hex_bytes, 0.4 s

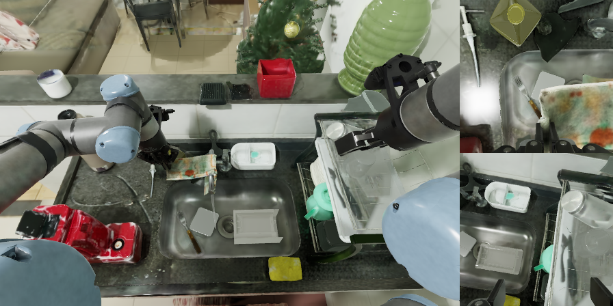R 274 401 284, 0 94 34, 98 -7 19, 84. L -193 664 393, 15 99 -5, 99 -15 2, 9. Camera 906, 1 83 56, 100 -1 0

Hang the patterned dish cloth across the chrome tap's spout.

8008008008008008000AD81483C98079F7FD806FFF
